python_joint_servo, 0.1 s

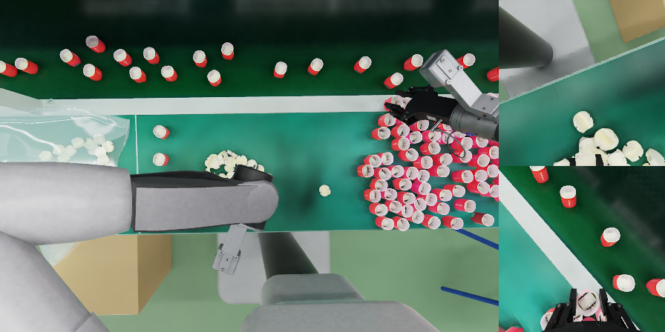R joints 30 71 -50 -109 52 44 19, 422 -220 83, 37 39 -84, 73 -68 1, 29. L joints -92 37 127 -123 29 -17 -59, 227 113 31, -1 1 -100, 34 94 0, 25. Camera 281 117 731, 0 -1 -100, -1 -100 1
right.servo_j([0.529, 1.240, -0.868, -1.897, 0.902, 0.765, 0.327])
right.gripper.move(0.029)
left.servo_j([-1.606, 0.643, 2.224, -2.146, 0.510, -0.296, -1.029])
left.gripper.move(0.025)

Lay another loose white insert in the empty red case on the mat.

right.servo_j([0.570, 1.112, -0.899, -1.943, 0.865, 0.863, 0.286])
right.gripper.move(0.018)
left.servo_j([-1.663, 0.674, 2.201, -2.191, 0.459, -0.317, -1.058])
left.gripper.move(0.017)
